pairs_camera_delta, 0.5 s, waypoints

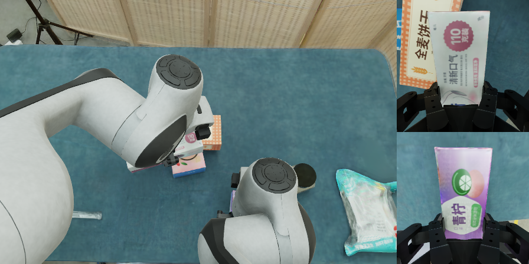R 107 245 730, -4 54 84, 99 12 -3, 48. L -88 40 720, -19 40 90, 29 90 -34, 52. Camera 852, 1 -36 -93

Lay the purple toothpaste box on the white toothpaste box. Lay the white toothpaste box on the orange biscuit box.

R: position x=+0 y=+0 z=+0 grip=-40 | L: position x=+34 y=-62 z=+31 rotation rx=-0.7 ry=+4.1 rz=+15.3 grip=-40
